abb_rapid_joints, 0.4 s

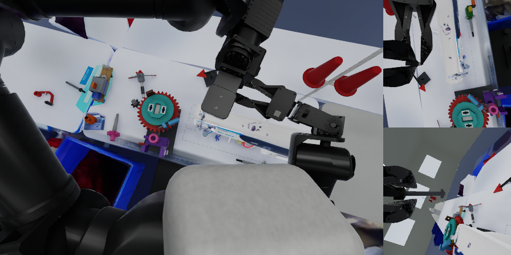R joints -6 -18 7 -139 -175 -32 -69, 396 -1 365, 29 92 -25, -91 17 -39, 22. L joints -132 27 -113 -104 15 -29 -72, 386 11 398, 13 -5 -99, 19 98 -2, 8. Camera 149 58 863, 20 5 -98, 24 -97 0
T_ROB_R: MoveAbsJ [-5.8,-18.5,6.6,-138.9,-175.2,-31.7,-68.9], vmax, fine, tool0;
T_ROB_R: g_MoveTo 21.7;
T_ROB_L: MoveAbsJ [-132.0,27.3,-112.6,-104.3,15.1,-29.1,-71.9], vmax, fine, tool0;
T_ROB_L: g_MoveTo 7.6;

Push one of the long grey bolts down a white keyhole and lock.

T_ROB_R: MoveAbsJ [-2.9,-17.0,-2.3,-140.5,-175.1,-30.8,-76.0], vmax, fine, tool0;
T_ROB_R: g_MoveTo 22.5;
T_ROB_L: g_MoveTo 0.0;
